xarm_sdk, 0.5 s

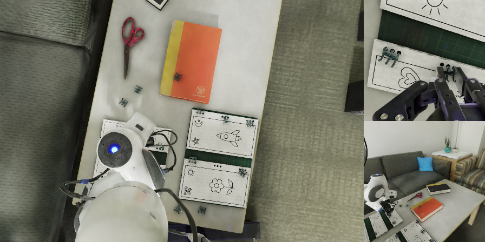R 477 212 36, -1 0 -100, -12 99 0, 20. Camera 506 109 965, 5 -5 -100, 0 -100 5
arm.set_servo_cartesian([477.4, 212.2, 36.4, 179.9, -0.4, -173.2])
arm.set_gripper_position(195)

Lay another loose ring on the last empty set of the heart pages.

arm.set_servo_cartesian([479.7, 211.8, 32.2, 179.9, -0.1, -173.2])
arm.set_gripper_position(111)
